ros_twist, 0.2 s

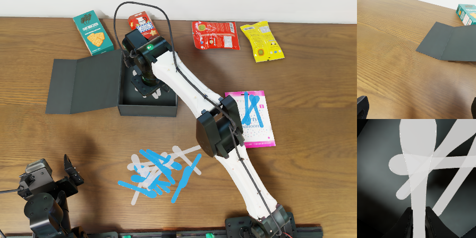R 454 30 46, 10 6 -99, 57 -82 1, 11. L 211 304 135, 89 25 -39, 30 -95 8, 90. Camera 31 45 924, 33 -10 -94, -11 -99 7

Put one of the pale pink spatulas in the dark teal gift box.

right_twist: {linear: {x: -0.005, y: -0.002, z: -0.006}, angular: {x: 0.00, y: 0.02, z: -0.02}}
right_gripper: {position: 0.027}
left_twist: {linear: {x: 0.000, y: 0.000, z: 0.000}, angular: {x: 0.00, y: 0.00, z: 0.00}}
left_gripper: {position: 0.090}
